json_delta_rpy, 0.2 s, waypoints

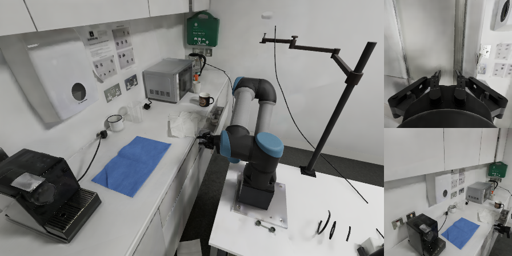R 380 -266 -74, 97 -1 -26, 26 0 97, 40. Camera 112 657 707, 27 -77 -58, -94 -33 0

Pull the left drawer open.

{"arm": {"position": {"x": 11.6, "y": 0.8, "z": -4.5}, "rotation": {"roll": 0.1, "pitch": 0.0, "yaw": 0.2}}}
